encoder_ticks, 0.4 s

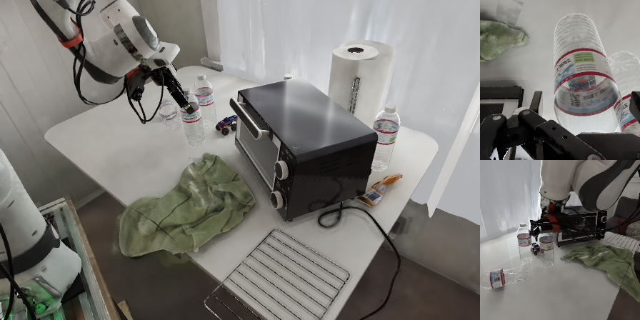R joints 13 9 16 -135 -51 154 89, 503 256 139, 39 -10 -91, 27 96 0, 87. Camera 159 -572 608, 41 67 -62, 82 -57 -7
2192,2147,2232,508,1471,3799,3063,87

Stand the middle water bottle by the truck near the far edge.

2192,2144,2232,506,1473,3799,3062,87
